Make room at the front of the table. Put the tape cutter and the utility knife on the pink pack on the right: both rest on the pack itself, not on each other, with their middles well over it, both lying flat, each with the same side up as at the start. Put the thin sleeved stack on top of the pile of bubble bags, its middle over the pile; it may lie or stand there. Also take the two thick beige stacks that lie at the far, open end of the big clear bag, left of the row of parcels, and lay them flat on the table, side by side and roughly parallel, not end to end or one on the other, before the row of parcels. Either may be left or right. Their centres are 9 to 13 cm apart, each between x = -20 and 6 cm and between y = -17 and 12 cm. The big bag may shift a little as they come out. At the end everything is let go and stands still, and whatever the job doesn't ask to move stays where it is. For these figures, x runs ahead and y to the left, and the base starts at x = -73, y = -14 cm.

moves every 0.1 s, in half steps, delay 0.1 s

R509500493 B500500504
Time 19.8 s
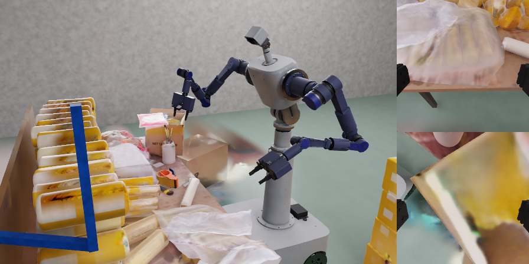C520 R470678807478597495414484549083e514664869 L565688613418547468463498593082e706667667 E500549

R511496487500498500500 L495492502
R528496470501494496500e480478503 L495492502
R545494455501492496500e472474496 L497494501
R561492442503488497500
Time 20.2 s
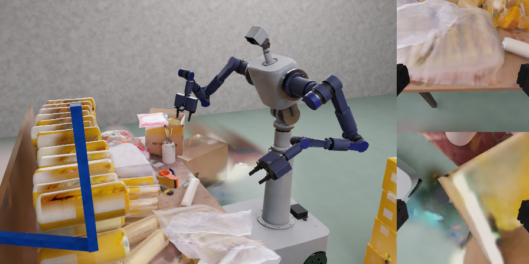C520 R477678802481598495412485545083e511663866 L565688613418547469464498593082e706667667 E500549

R574494430503486493500
R567494436502486494500e473490451
R555492446501490496500e470478467
R534494466501492496500
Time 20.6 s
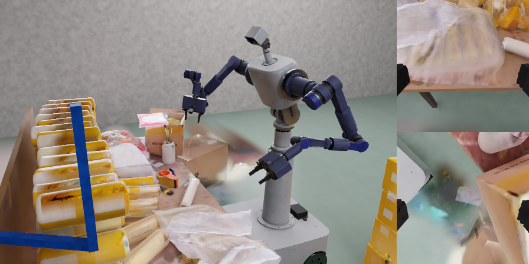C520 R492677789486599496407489536083e507662857 L565688612418547468463498593082e706667667 E500549

R517496477
R504498489e486482503
R497498497e487480512
R493496502
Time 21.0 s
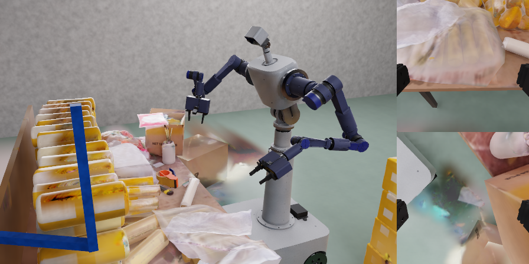C520 R495677786487599496407489534083e505660855 L565688612418547468463498593082e706667668 E500549

R494498498
R494498498
R496498499
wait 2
R502502490499498497500e498500493
R511506461497496492500e494500476
R526512422492492486500e490500453
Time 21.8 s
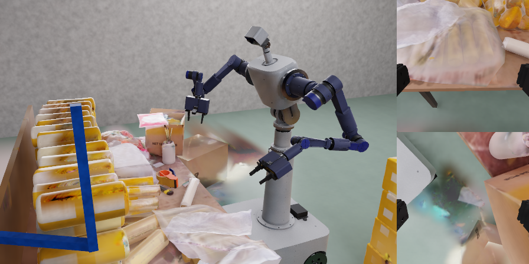C520 R496678782490599495406492533083e503659852 L565688612418547468463498593082e706667668 E500549

R543518388490488481500e488498431
R561522363489486479500e488494412
R580524346492482476500e488488397
R597528340496482477500e488478384
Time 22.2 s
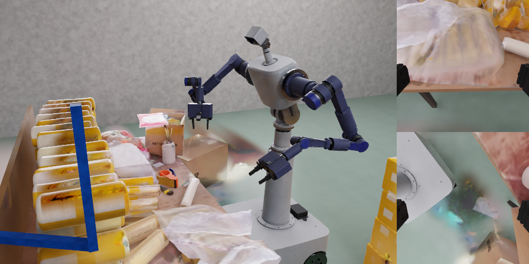C520 R509683754507599488403510524083e501657835 L565688613418547469464498593082e706667667 E500549

R611534343499482480500e490468379
R617542354504482484500e496458375
R615548370507486492500e501448374
R603558391510490502500e507440379
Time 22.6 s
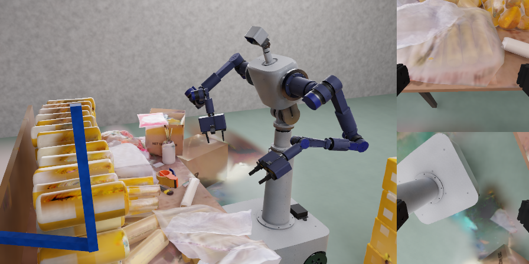C520 R533692722520598492403521513083e501649809 L565689613418547469464498593082e706667667 E500549

R583564412512492509500e515436386
R560566426510494512500e521436394
R533562440508496518500e523438410
R511554449505498521500e525442424
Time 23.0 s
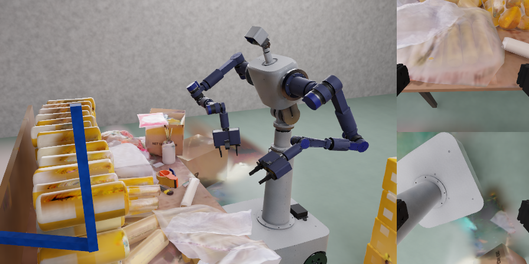C520 R546707706511599500401511511083e504636788 L565688612418547468463498593082e706667667 E500549

R499542459501500520500e523452440
R492526471501502515500e518464458
R492514482501500509500e512478475
R498506493e504492491
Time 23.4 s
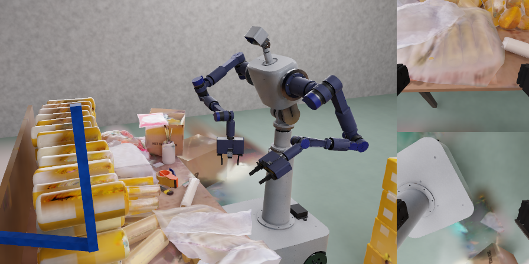C520 R545713699500600501401500511083e507628777 L565688612418547468463498593082e706667667 E500549

hold
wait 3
B505501499
B510502499
B514503499
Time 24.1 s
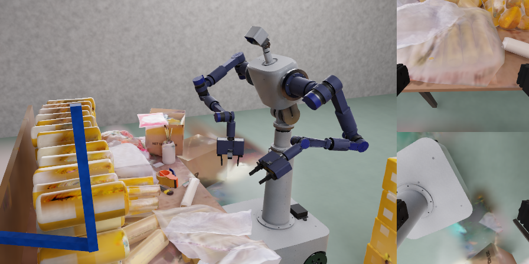C520 R544713699500600501401500511083e507627776 L565688612418547468463498593082e705667667 E500549

B517504499
B518504499
B518504499
B518504499
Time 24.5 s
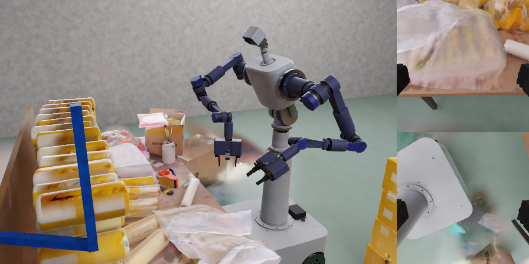C520 R540713697500600501401500511083e503627774 L561688610418547468463498593082e702667665 E500549

B518505499
B518505499
B518505499
B519504499
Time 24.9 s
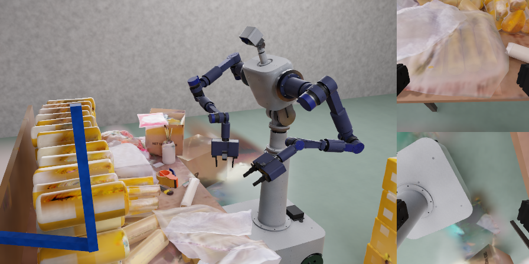C520 R536713694500600501401500511083e499627771 L556688607418547468463498593082e697667662 E500549

B519504499
B519504499
B518505499
B518505499
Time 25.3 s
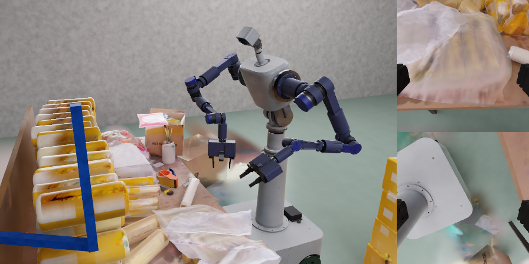C520 R531713691500600501401500511083e495627769 L552688605418547469464498593082e693667659 E500549

B518505499
B518504499
B518504499
B518504499
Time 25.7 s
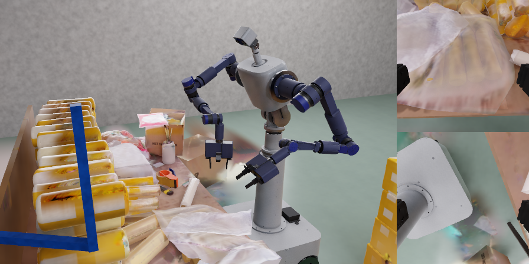C520 R527713689500600501401500511083e491627766 L547688602418547469464498593082e688667657 E500549

B518504499
B518505499
B518505498
B518505499
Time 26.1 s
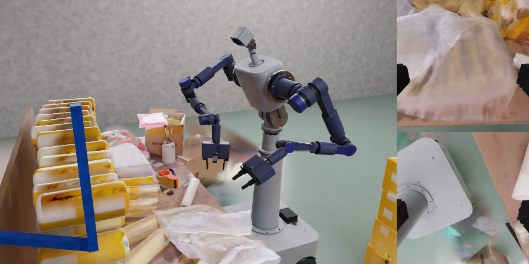C520 R523713687500600501401500512083e486627764 L543688600417547469464498593082e684667654 E500549

B519504499
B519504499
B519504499
B518504499
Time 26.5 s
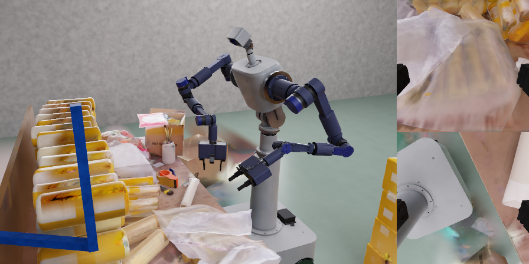C520 R518713684500600501401500512083e482627762 L538688597417547469464498593082e680667651 E500549

B518505498
B518505498
B518505499
B518504499
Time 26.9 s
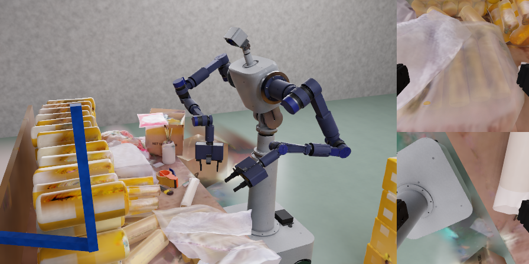C520 R514713682500600501401500512083e478627759 L534688595417547469464498593082e675667648 E500549

B518504499
B518504499
B518504499
B519505499
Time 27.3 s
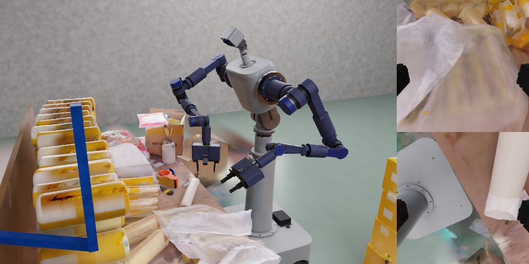C520 R510713679500600501401500512083e474627757 L529688592417547469464498593082e671667646 E500549

B519505499
B519505498
B518504498
B518504498
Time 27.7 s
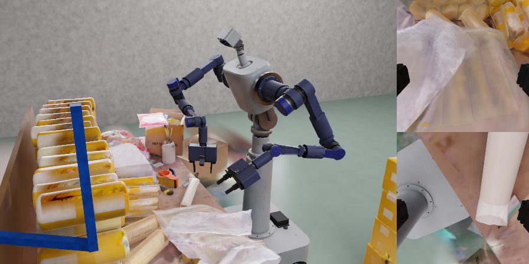C520 R505713677500600501401500513083e470627755 L524688590417547470465498594082e666667643 E500549

B518504499
B518504499
B518505499
B518505499
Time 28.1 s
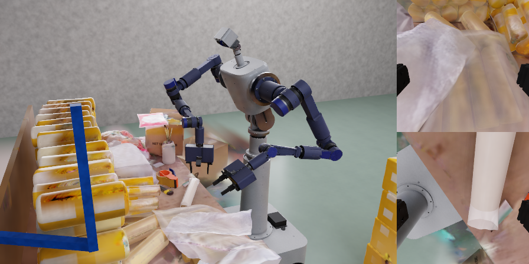C520 R501713675500600501401500513083e465627753 L520688588417547470465498594082e662667640 E500549

B518505499
B518504499
B519504499
B519504499
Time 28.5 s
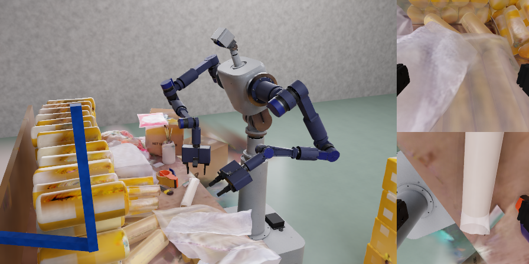C520 R496713672500600501401500513083e461627750 L515688585417547470465498594082e657667638 E500549

B518505499
B518505499
B518505498
B518504499
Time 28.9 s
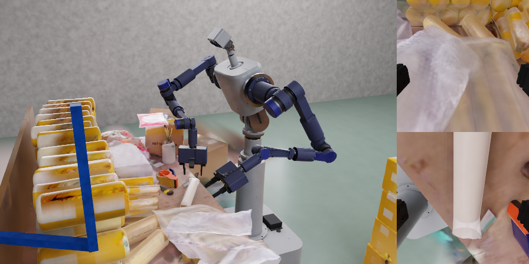C520 R492713670500600501401500513083e457627748 L511688583417547470465498594082e653667635 E500549

B514503499
B509502499
hold
hold
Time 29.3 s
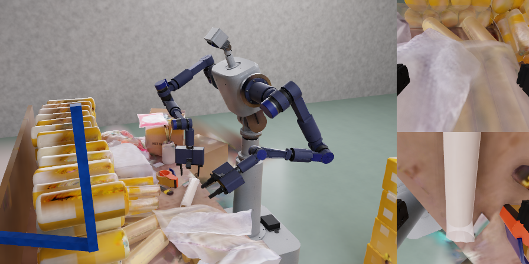C520 R489713669500600501401500513083e454627747 L508688581417547470465498594082e650667633 E500549

hold
hold
hold
E445554
E445554
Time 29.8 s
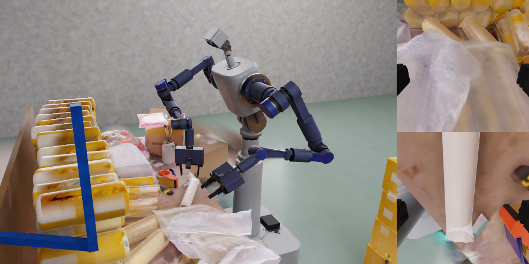C520 R489713669500600501401500513083e454627747 L507688581417547470465498594082e650667633 E497552

E482517
hold
hold
R500508490500500500485
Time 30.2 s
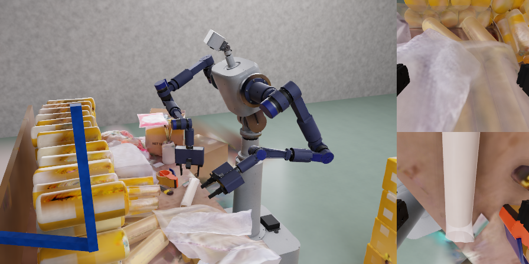C520 R489713669500600501401500513083e455628746 L507688581417547470465498594082e650667633 E489560

R500518478500500500485
R499540459500502500493
R499558447
R501568468
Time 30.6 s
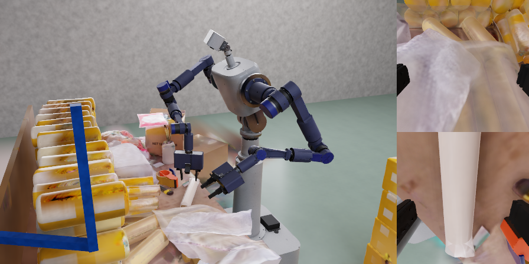C520 R488721660500600501401500515069e460630742 L507688581417547470466498594082e649667633 E489560

R504576488
R505568497
R504558501
R502546500
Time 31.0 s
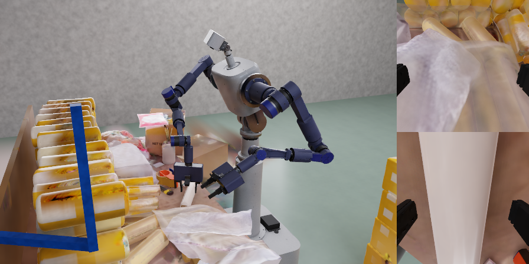C520 R488735659500600501401500515069e467636739 L507688581417547470466498594082e650667633 E489560

R500536500e518528503
R502518500500500500460e509520506
R504504501500500498460
R500500500500500500460
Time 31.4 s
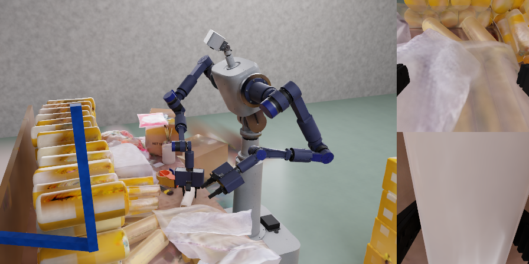C520 R489740658500600500401500514050e470640739 L507688581417547470466498594082e649667633 E489560

R500500500500500500460
R500500500500500500460
R500500500500500500460
hold
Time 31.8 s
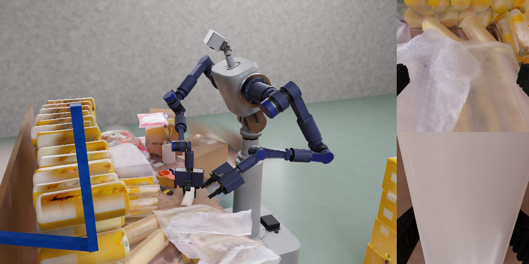C520 R489740658500600500401500514050e469640739 L507688581417547470466498594082e650667633 E489560

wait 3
R500488502
R499476504
R494446511
R489420518
R469410541500494500490
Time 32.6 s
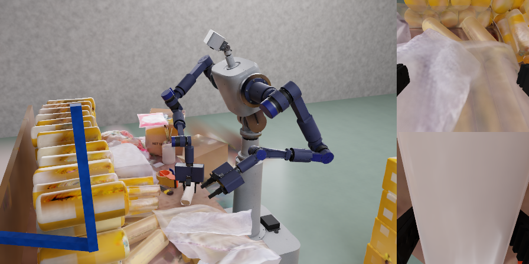C520 R488729661500600501401500514050e462636743 L507688581417547470466498594082e650667633 E489560

R453406561500488500490
R434428580500484502490
R424452593500480502490
R419460598500480500490
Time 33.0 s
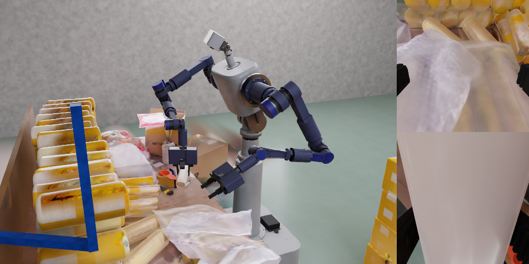C520 R476713677500600500400500501050e446627758 L507688581417547470465498594082e650667633 E489560

R421462598500480500490
R421464598500480500490
R421462598500480500490
R415464595500480500490
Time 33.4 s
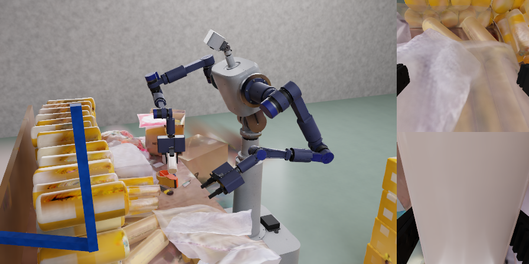C520 R459705699500600501401500484050e434619780 L508688581417547470465498594082e650667633 E489560

R413466593500478500490
R403470579500480500490
R391474567500484502490
R382480549500492502490
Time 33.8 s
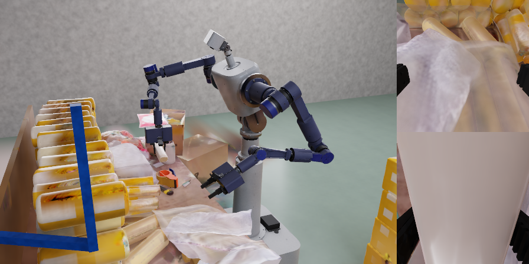C520 R439699716500600501405500468050e428612799 L507688581417547470466498594082e649667633 E489560

R377486534500498500490
R373494519500498500490
R373498509
R384504505500498500490
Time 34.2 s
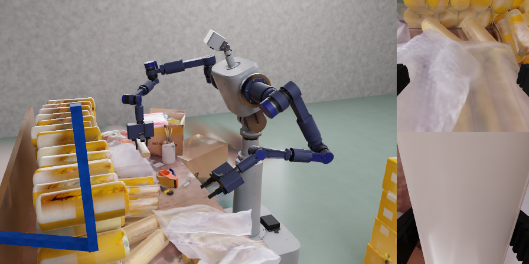C520 R410697722500600501406500466050e428609804 L507688582417547471466498594082e649667633 E489560

R396508501
R431526501
R462542500
R484540499
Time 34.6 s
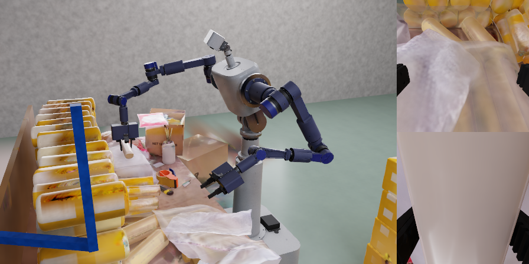C520 R394702722500600500406500465050e428611800 L507688582417547471466498594082e649667633 E489560

R496534499
R500518500500498500519
R500504500500498500519
R500500500500500500514
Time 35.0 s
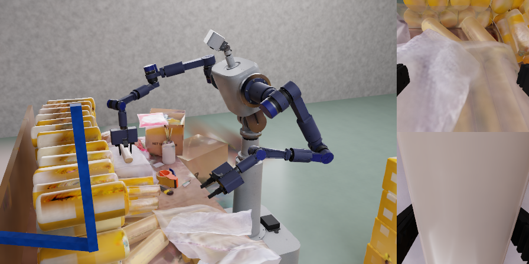C520 R394706722500600500407500464068e429614799 L507688582417547471466498594082e649667633 E489560

hold
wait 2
R500486500
R500472500
R507448497
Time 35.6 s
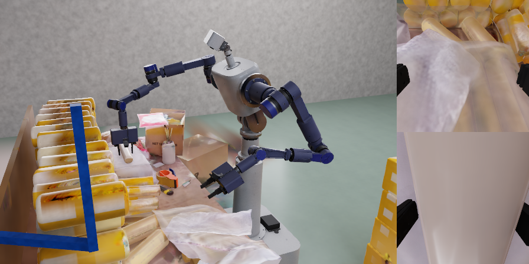C520 R394704721500600501407500463068e429612799 L507688582417547471466498594082e649667633 E489560

R513426494
R540446480500488500476
R564472468500476500476
R592496456500468500488
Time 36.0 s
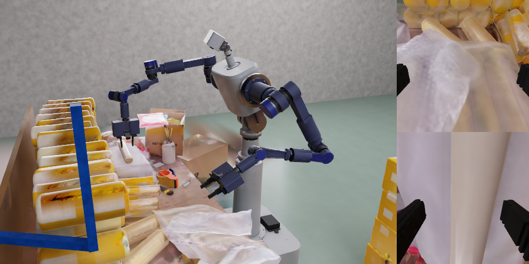C520 R402692718500600500410500456048e428607798 L507688582417547471466498594082e649667633 E489560

R612512447500466498500
R615526440500464498500
R612534437500462500500
R602548434500474500500
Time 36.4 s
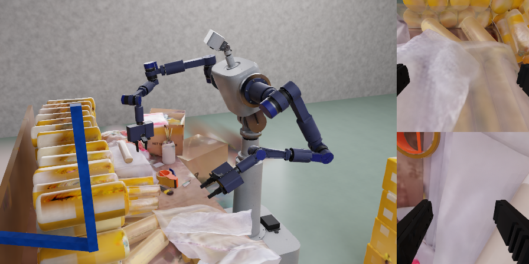C520 R426696705500600501425501434045e430611790 L507688582417547471466498594082e649667633 E489560

R595560428500488500500
R583572426
R573582425
R562576433
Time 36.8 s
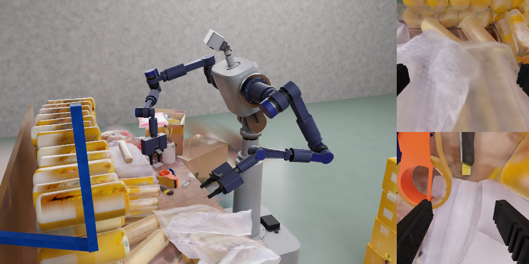C520 R444712689500600500429500429045e436619775 L507688582417547471466498594082e649667633 E489560

R554566440
R535546461
R524528478
R510512489
